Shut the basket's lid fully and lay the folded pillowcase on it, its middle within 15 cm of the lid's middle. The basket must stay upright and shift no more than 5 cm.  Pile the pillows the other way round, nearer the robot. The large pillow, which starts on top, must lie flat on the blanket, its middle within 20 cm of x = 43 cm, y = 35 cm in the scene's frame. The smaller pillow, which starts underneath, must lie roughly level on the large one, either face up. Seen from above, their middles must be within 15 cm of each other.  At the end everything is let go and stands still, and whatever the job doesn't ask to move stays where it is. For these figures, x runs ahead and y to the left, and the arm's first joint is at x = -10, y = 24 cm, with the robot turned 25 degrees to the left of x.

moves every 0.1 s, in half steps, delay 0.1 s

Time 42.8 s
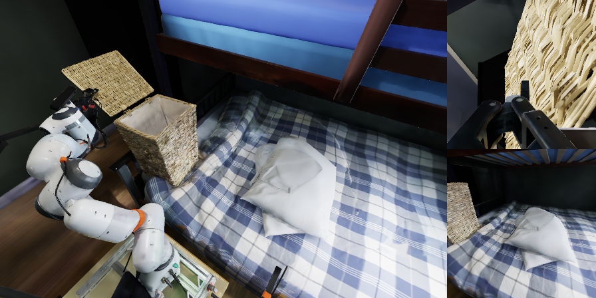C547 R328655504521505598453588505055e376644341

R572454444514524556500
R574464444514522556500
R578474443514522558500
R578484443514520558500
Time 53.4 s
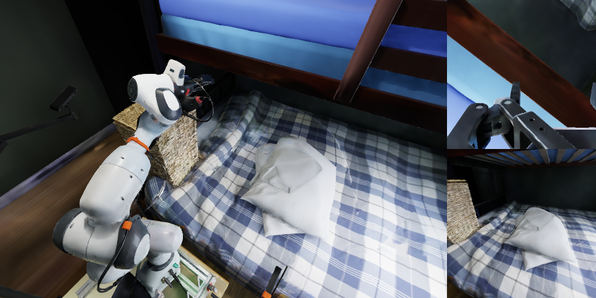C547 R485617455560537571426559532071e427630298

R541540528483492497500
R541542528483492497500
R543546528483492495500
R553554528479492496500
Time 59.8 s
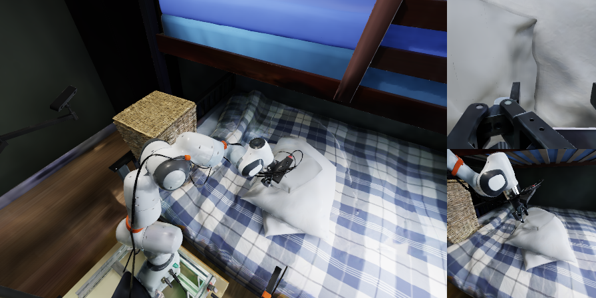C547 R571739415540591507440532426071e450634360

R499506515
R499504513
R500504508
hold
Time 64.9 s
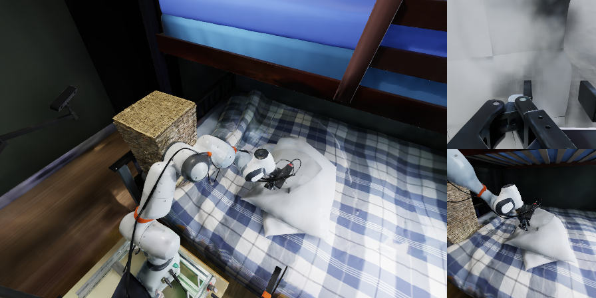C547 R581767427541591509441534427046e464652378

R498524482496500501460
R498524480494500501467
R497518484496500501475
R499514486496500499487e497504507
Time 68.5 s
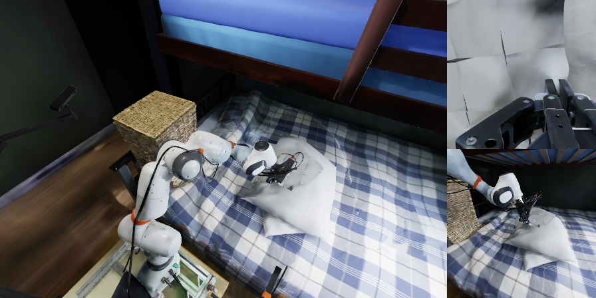C547 R579752426540592506438532428009e457645374

R409350492507536525491
R402350490508540527491
R400350488506542529491
R401350486506542529491
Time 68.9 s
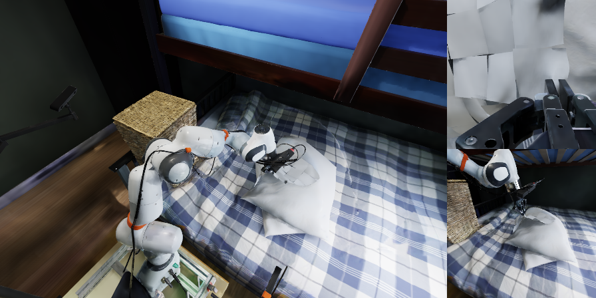C547 R569733427531595503425526440009e450637366

R403350483506542527491e478454404
R404352481506542527491e482462412
R406352481505544525491
R407350483505544525491
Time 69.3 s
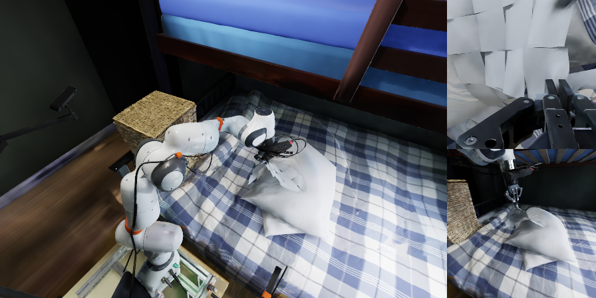C547 R556714427517598502412517456009e447632357

R429388484502532518491
R454428483498520511491
R474464481497512505491
R484484481496508503491
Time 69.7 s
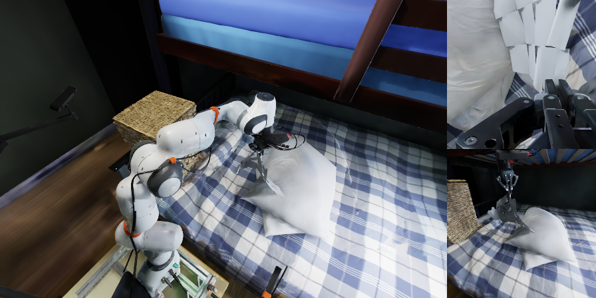C547 R548699428509600504406510469009e446630351

R488486482496508501491
R488486482496506501491
R489486484496504501491
R489486488
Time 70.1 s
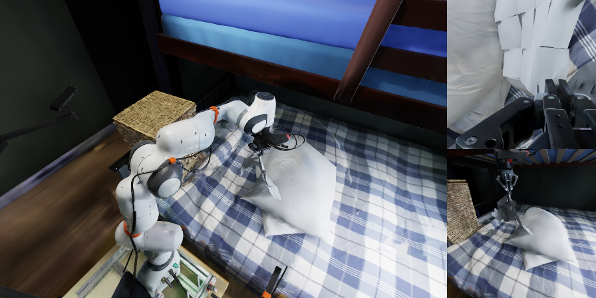C547 R547699426508600502405509471009e446630351

R493488493
R495492497
hold
hold
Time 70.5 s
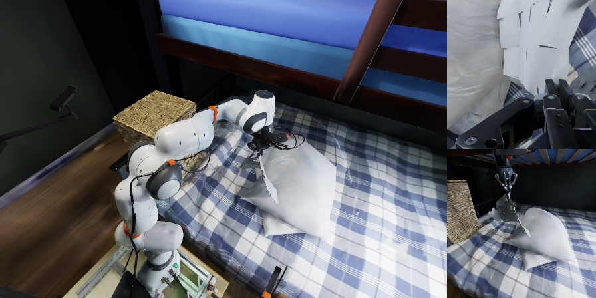C547 R546697425508600501404508472009e446629349

R500504502
R500506502
R502506502
R502506500
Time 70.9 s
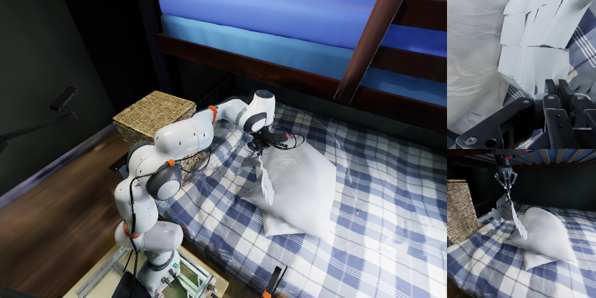C547 R546697425508600502404508472009e446629349

R502506500
R502506500
R502504500
R502502502
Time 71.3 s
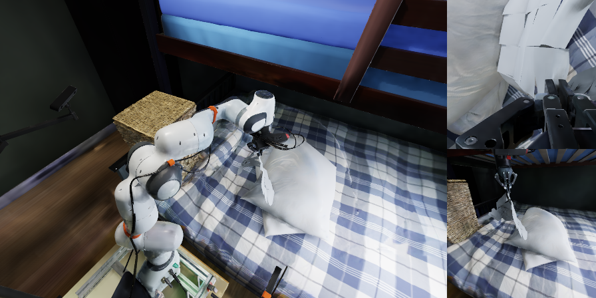C547 R545697425508600501404508472009e446629349

R504502501
hold
hold
hold
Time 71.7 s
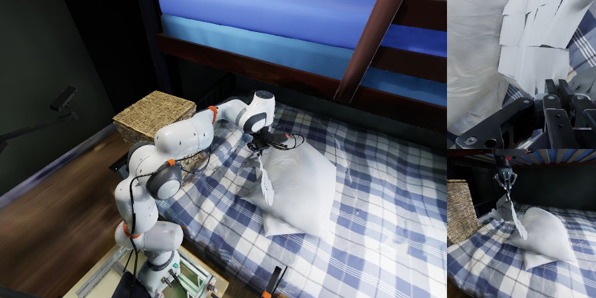C547 R545697425508600501404508472009e446629349

hold
R504498501
R486484523504502499491
R470470543508504500491
R454458563510506500491
R456460556511506502491
R451454559513506501491
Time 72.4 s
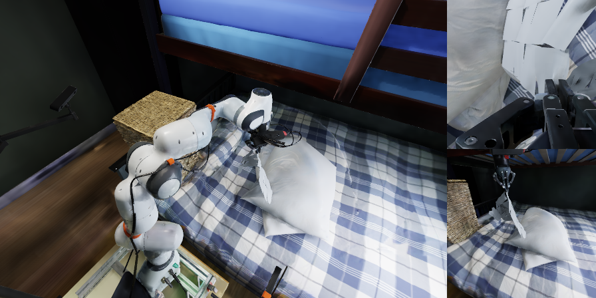C547 R543695430509600503404509473009e445629350

R447450560513506503491
R438444566513508505491
R447454552511506506491
R444454554512506508491
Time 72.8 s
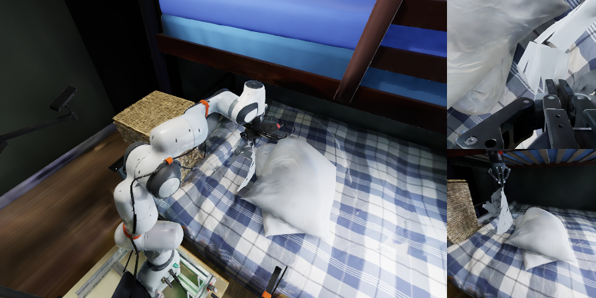C547 R537690439510599507404512476009e444629350

R440452557512506508491
R434448565514508509491
R443454551510506508491
R442454553510506508491
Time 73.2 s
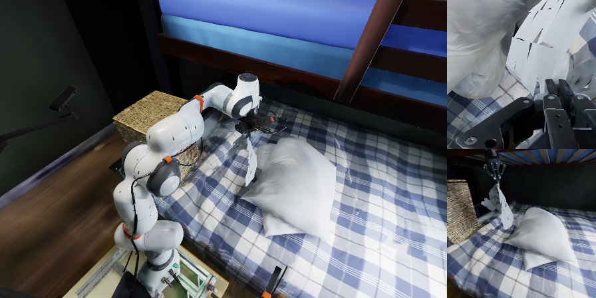C547 R531684447510599512403512479009e443629350

R440452555510506508491
R433448563512506510491
R445456550510506508491
R446456554510506508491
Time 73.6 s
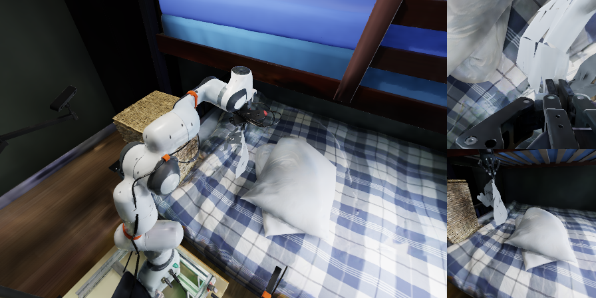C547 R524679455509598517403512481009e442629351

R445456558510506508491
R440450567510508508491
R450460555507506507491
R449460558507506507491
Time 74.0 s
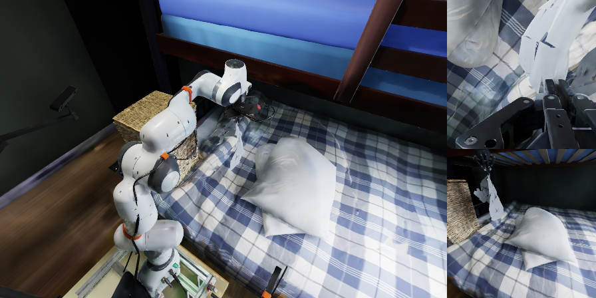C547 R517673463508597522402512484009e441629352

R447458562507506507491
R441454569509508506491
R453460557507506507491
R449460558507506507491
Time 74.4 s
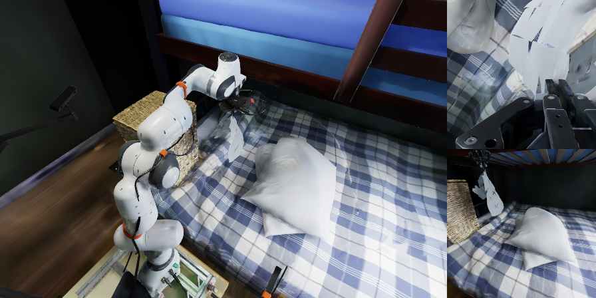C547 R510667471508596526402512487009e440630355

R447458560507506507491
R440454567507506507491
R450462555506506507491
R446464556506506507491
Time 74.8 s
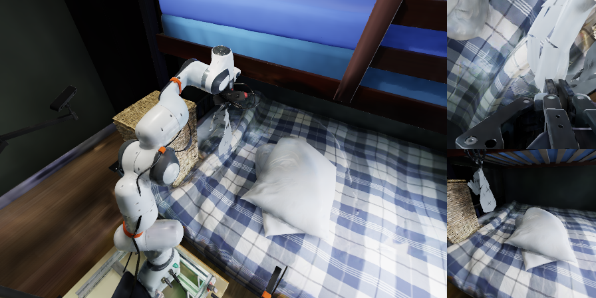C547 R504662479507595530401511490009e439631359

R440466557506508509491
R434464558506508511491
R423466561507508513491
R416468560505508515491
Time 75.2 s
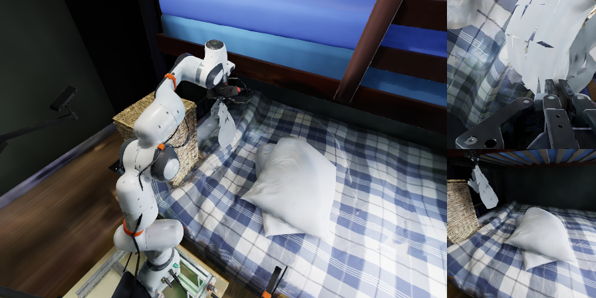C547 R496658487506594533401508494009e438633363

R419472553503508516491
R414476548502508518491
R409480545502508518491
R414484540502508518491
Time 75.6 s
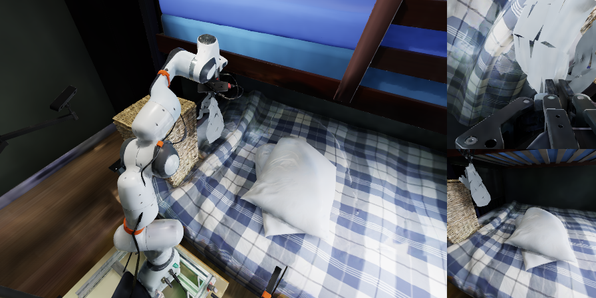C547 R484654494501593536400502497009e436635367

R408488537500508520491
R404492532499508525491
R408494529499508525491e500512518
R404494528499508525491
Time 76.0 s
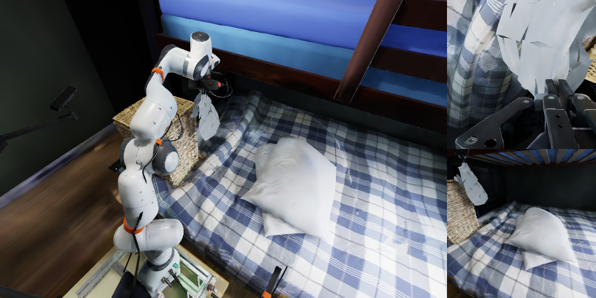C547 R472653499494593536400493501009e435636370

R401494527499508525491
R411494523499508525491
R408496521497508525491
R404498520495508526491
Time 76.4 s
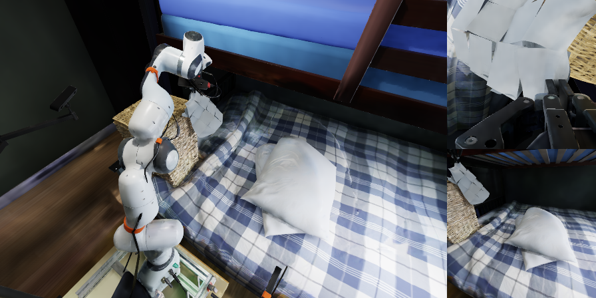C547 R458653503486592537402483505009e434637371

R406498517495506524491
R400498519495506524491
R393498518495506526491
R403498514495504524491
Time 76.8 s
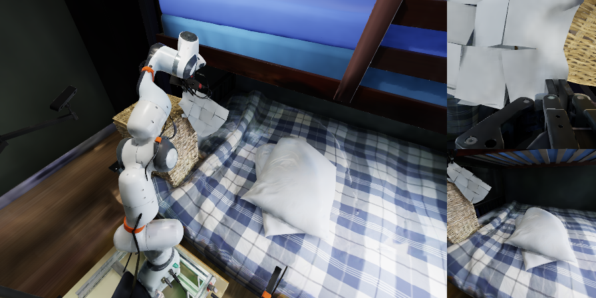C547 R446654505479591536404474509009e432637373

R398498513495504524491
R394500512493504524491
R400500510492504522491
R394502510492504522491
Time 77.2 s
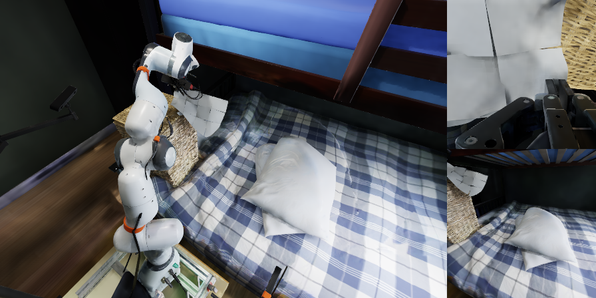C547 R434654507472589535407466512009e430638374

R387502509491504524491
R398502509492504522491
R394504510490504522491
R396506509490504522491
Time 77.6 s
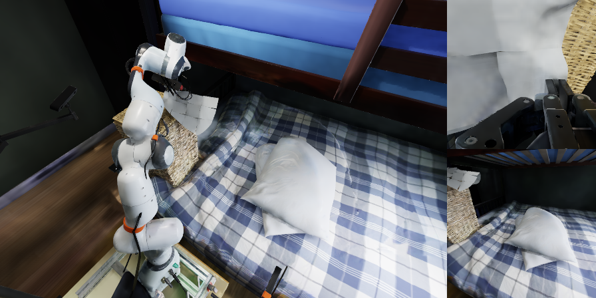C547 R421655508465588533410459515009e428638374

R408504509492504520491
R402504510492504520491
R400504510492506520491
R414502510493506518491
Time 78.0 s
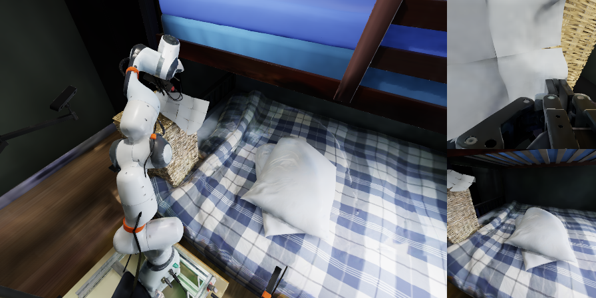C547 R409656509460586530414453519009e426639375

R410504510493506516491
R404506510493508518491
R422502508495506515491
R418506507493506514491
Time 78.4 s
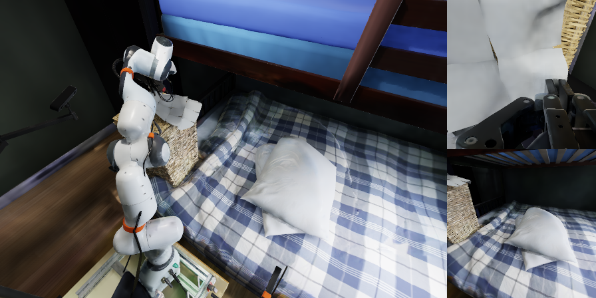C547 R398658510456585529417449523009e423640376

R415510503491508514491
R431506504493506514491
R429506504492506512491
R433506504492506512491
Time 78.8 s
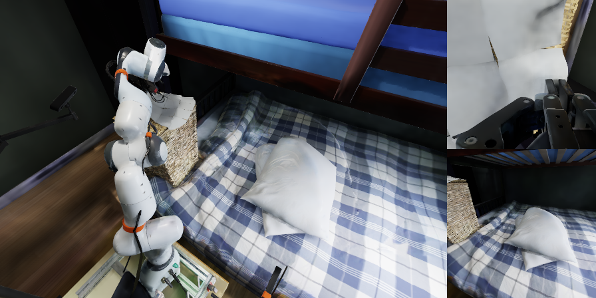C547 R388659510454584527419447526009e421640377

R433506504492508512491
R446502505496506509491
R450502504496504509491
R456502503496504509491
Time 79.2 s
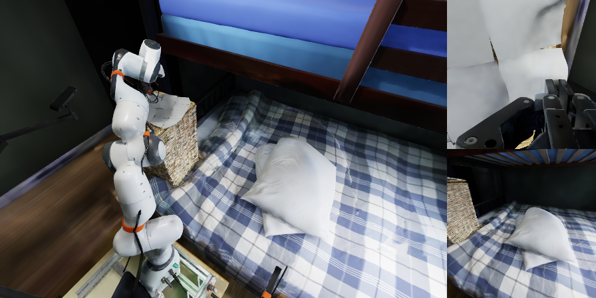C547 R381661510453584526421446530009e419641378

R460502502496504509491
R460502502496504509491
R460502502496504509491
R462502502496504509491
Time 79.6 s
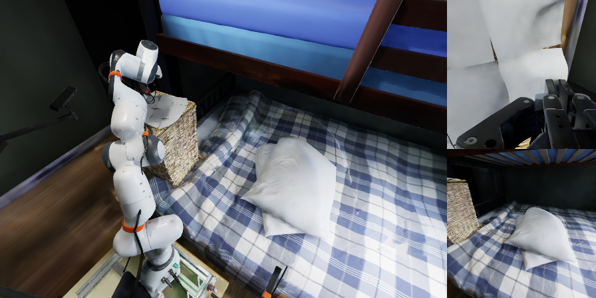C547 R378661510452584526422446531009e418641378

R462502502496504509491
R464502501496504509491
R469502500495502507491
R476500501495502507491
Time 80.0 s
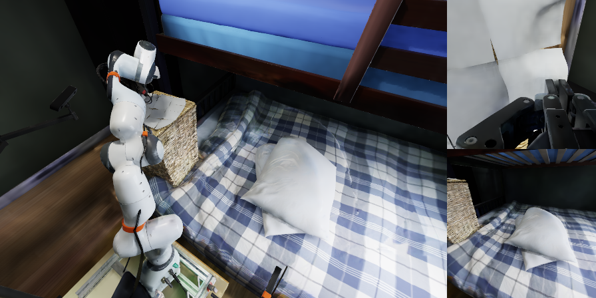C547 R375662510452584526423445533009e417642378

R480500502497502507491
R482498502497502507491
R482498502497500507491
R482498502497500507491
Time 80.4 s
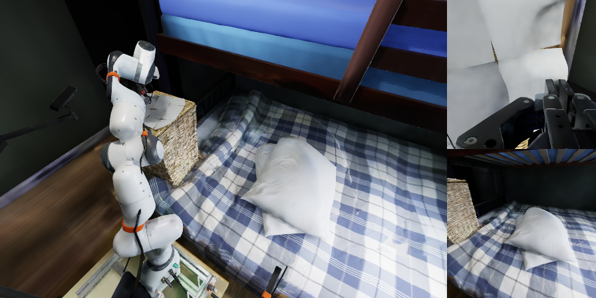C547 R374662510452584526423445533009e417642378

R484498501497500505491
R488498500
R494498501e507502505
Re509500502
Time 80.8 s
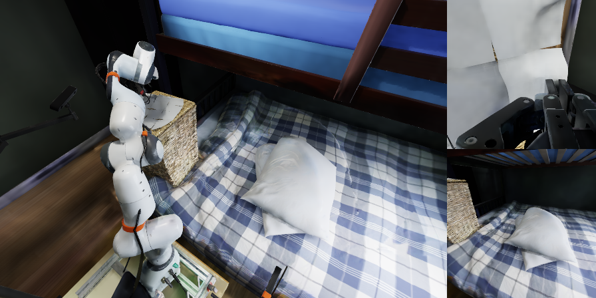C547 R372662510450583525425444534009e417642379

R506500499
R514502499
R514504497
R510504498
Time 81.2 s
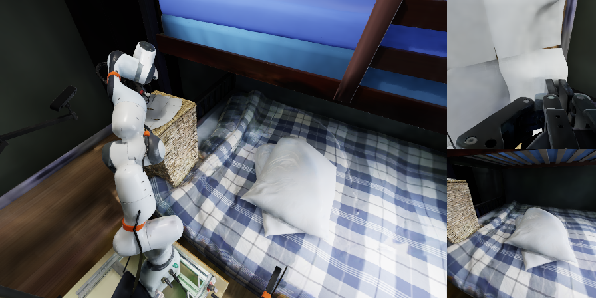C547 R371661511448582525426442534009e418643380

R508504498
R505502497
R504502497
hold
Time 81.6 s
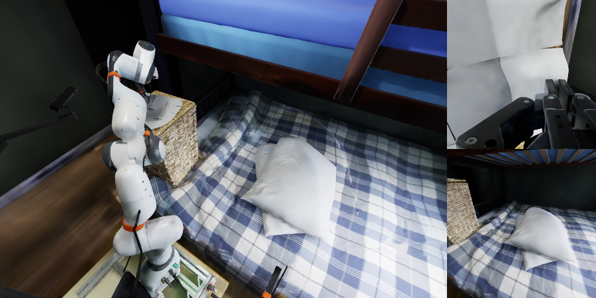C547 R372662511450583525425444534009e418643380

hold
hold
hold
R500500498500500502536
R500500498500500502536
